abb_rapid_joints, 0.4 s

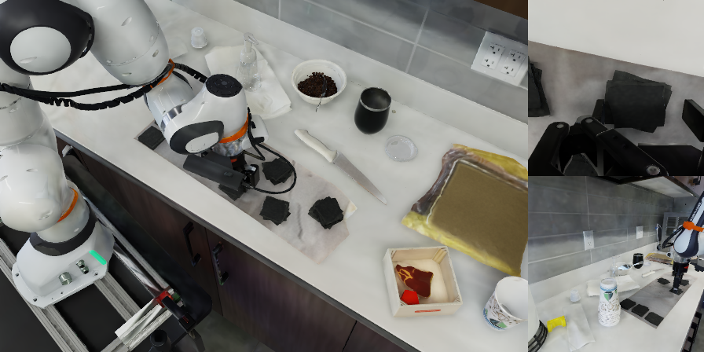R joints -24 6 6 -159 -3 165 -36, 363 -111 17, -1 1 -100, -35 94 1, 75. Camera -50 -661 1043, 39 41 -82, 72 -69 0
MoveAbsJ [-24.4,6.2,6.2,-158.9,-2.8,164.6,-36.3], vmax, fine, tool0;
g_MoveTo 75.4;

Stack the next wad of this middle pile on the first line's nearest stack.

MoveAbsJ [-24.2,6.5,5.5,-159.0,-3.4,165.9,-37.0], vmax, fine, tool0;
g_MoveTo 74.6;
